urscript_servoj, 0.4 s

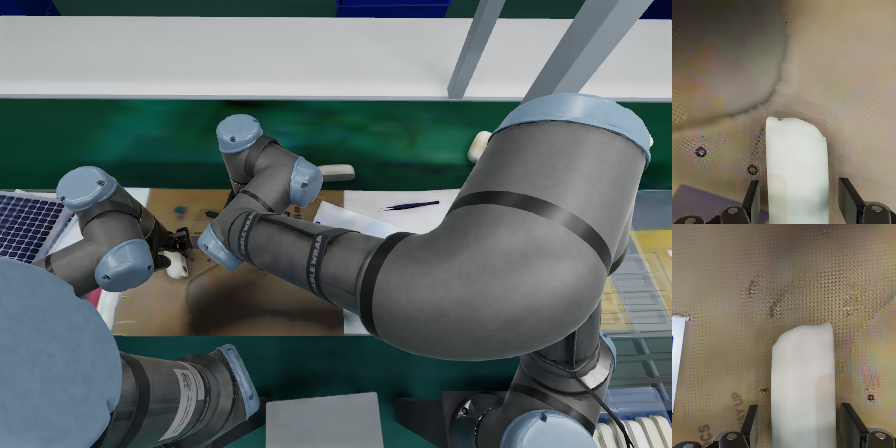R joints -34 -123 -94 -56 99 -109, 426 165 22, -16 3 -99, 26 96 -1, 58. L joints -58 -90 -142 -38 90 192, 360 373 23, 0 0 -100, -34 94 0, 58. Camera 88 -10 774, 43 0 -90, 0 -100 0
servoj([-0.5879, -2.1490, -1.6437, -0.9770, 1.7211, -1.9021]) # right
rq_move(86) # right
servoj([-1.0106, -1.5717, -2.4769, -0.6621, 1.5722, 3.3467]) # left
rq_move(88) # left

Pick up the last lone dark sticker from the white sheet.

servoj([-0.5865, -2.1079, -1.6204, -1.0398, 1.7199, -1.9006]) # right
rq_move(85) # right
servoj([-1.0094, -1.4873, -2.4398, -0.7823, 1.5719, 3.3478]) # left
rq_move(87) # left
